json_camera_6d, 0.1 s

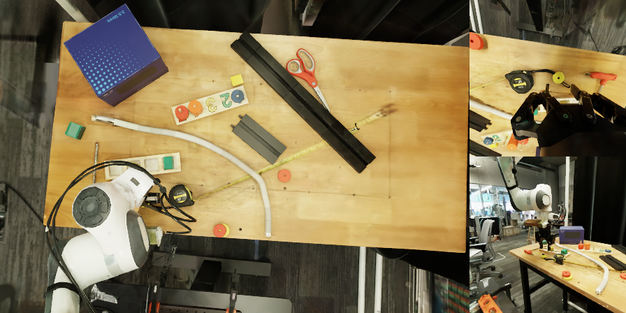R -253 112 962, -1 8 100, -100 5 -2, 54. Camera 1023, 0 -7 -100
{"arm": {"position": [-0.253, 0.112, 0.962], "rotation": [0.056, 0.995, -0.079, -0.998, 0.054, -0.017], "gripper": 0.054}}

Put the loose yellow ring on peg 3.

{"arm": {"position": [-0.255, 0.120, 0.956], "rotation": [0.185, 0.981, -0.061, -0.983, 0.185, -0.015], "gripper": 0.054}}
